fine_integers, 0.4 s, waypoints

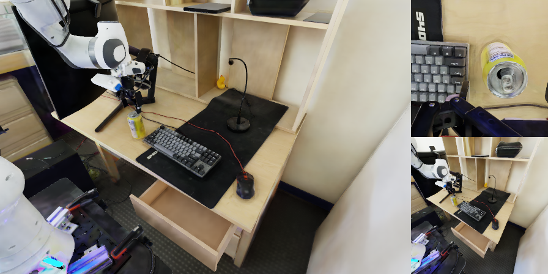R 516 235 152, 0 -1 -100, 0 100 -1, 88. Camera 67 -469 631, 64 44 -63, 57 -82 1
51610,23478,15161,33,31395,-126,8839

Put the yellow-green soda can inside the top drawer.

51917,23707,8894,-11,31385,-28,8796
